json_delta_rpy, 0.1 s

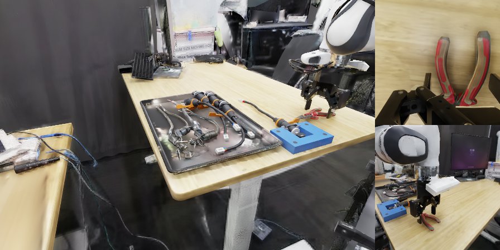R 403 -247 17, 0 0 -100, -97 24 0, 77. Camera 206 534 346, 66 -58 -48, -67 -74 -3

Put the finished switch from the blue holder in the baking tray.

{"arm": {"position": {"x": 0.7, "y": 1.3, "z": 8.1}}}
